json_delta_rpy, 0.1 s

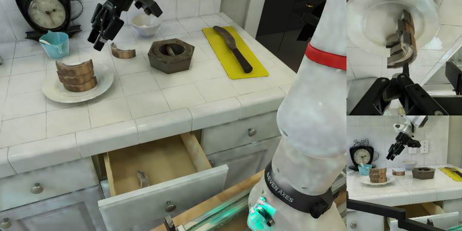R 542 219 364, -3 63 -78, -100 2 6, 55. Camera -130 374 714, 62 -38 -69, -51 -86 1

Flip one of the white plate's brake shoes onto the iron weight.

{"arm": {"position": {"x": -0.1, "y": -0.6, "z": -0.8}, "rotation": {"roll": 0.0, "pitch": 0.1, "yaw": -0.3}, "grip": 0.63}}
